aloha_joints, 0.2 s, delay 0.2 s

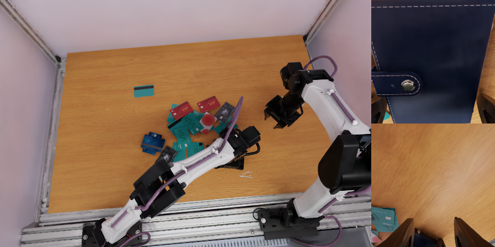R joints -2 108 86 -74 -8 52, 328 -292 93, -11 14 -98, -82 -58 1, 37. L joints -62 137 113 -66 0 -47, 217 -105 15, 0 0 -100, -26 -97 0, 89. Camera 68 32 864, 34 -1 -94, -9 -100 -2
[-1.080, 2.390, 1.976, -1.150, 0.001, -0.823, 0.96, -0.035, 1.886, 1.497, -1.284, -0.138, 0.911, 0.40]

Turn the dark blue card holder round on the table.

[-1.077, 2.390, 1.976, -1.150, 0.001, -0.823, 0.89, -0.035, 1.886, 1.497, -1.284, -0.138, 0.911, 0.40]
